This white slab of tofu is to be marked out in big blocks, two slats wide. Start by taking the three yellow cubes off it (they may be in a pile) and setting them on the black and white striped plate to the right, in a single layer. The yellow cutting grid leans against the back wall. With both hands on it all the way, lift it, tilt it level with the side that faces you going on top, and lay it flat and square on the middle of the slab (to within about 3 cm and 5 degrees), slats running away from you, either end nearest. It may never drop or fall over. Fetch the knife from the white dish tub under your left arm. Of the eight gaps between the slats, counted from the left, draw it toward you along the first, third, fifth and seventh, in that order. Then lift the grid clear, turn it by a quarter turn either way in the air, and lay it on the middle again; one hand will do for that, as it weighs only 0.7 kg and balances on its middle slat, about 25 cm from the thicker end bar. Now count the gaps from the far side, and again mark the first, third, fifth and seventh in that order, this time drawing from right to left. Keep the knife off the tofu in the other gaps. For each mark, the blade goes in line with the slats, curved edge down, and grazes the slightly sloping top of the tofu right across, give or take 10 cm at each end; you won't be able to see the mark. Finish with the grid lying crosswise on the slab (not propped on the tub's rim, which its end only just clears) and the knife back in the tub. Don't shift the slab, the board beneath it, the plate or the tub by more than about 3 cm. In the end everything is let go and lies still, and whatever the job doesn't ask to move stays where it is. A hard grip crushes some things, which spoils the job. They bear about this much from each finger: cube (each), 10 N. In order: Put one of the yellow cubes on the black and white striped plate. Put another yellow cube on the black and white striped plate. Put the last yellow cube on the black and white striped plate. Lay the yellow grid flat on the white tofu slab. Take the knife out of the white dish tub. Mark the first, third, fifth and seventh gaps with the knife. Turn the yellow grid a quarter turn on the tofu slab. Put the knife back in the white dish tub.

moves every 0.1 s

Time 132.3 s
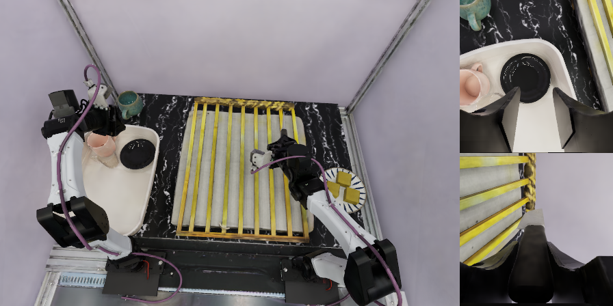C560 R547691377471538588499408540033 L405681383530563572594492468043

R499499532510496498490
R501494525510498498490
R504489517509499498490
R505487513508500498490
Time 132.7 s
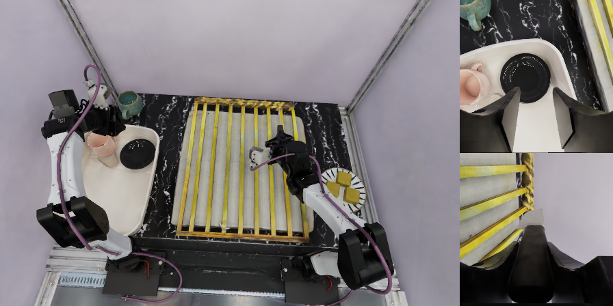C560 R546694382467535588499407537033 L405681383530563572594492468043

R506488510507501497490
R507491508505501496490
R507493508505502496490
R508494508504502496490
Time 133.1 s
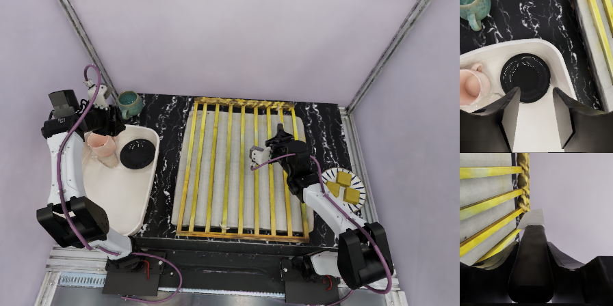C560 R546692383467533588499406535033 L405681383530563572594492468043

R507494507504502497490
R505495505503502498490
R503495502
R501497501
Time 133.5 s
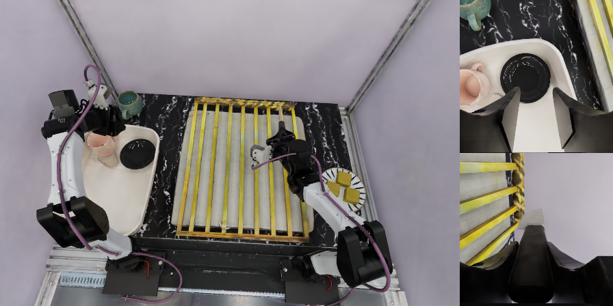C560 R547691385467531589497405532033 L405681383530563572594492468043

hold
hold
hold
hold
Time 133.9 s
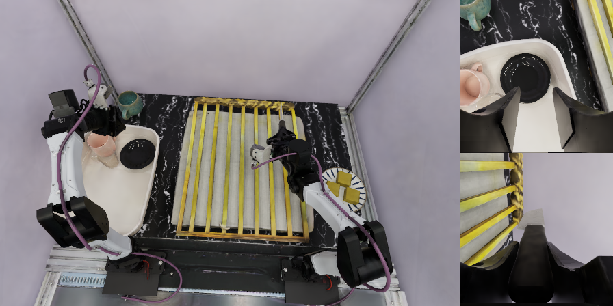C560 R547691385468531590497405531033 L405681383530563572594492468043

hold
hold
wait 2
R499510499
R499519500499499500490
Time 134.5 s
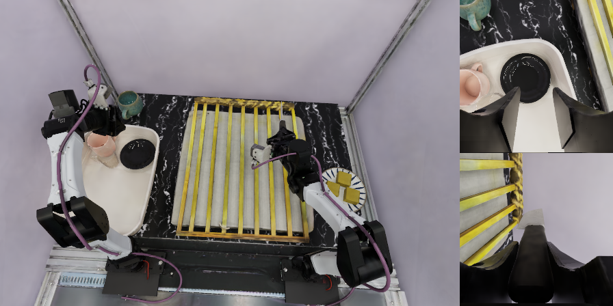C560 R547691385469530590497405531033 L405681383530563572594492468043

R500529499
R501540498498498500490
R501545495498498500490
R501543495498498500490
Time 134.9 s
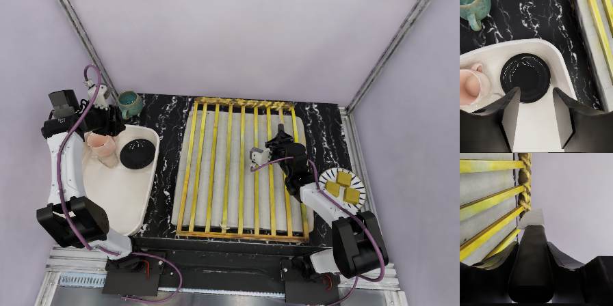C560 R547698386469531590497405531033 L405681383530563572594492468043

R501534495
R501526496
R501524496
R501526495
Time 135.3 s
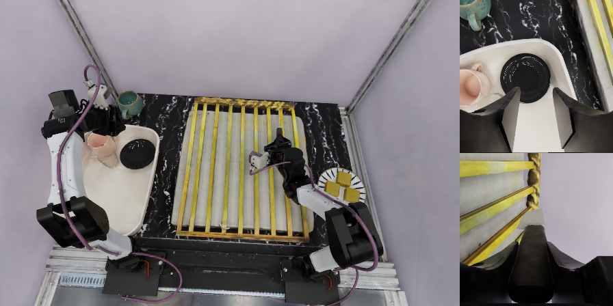C560 R547705386469530590497405531033 L405681383530563572594492468043

R501527494
R501525493
R502519493
R502513493
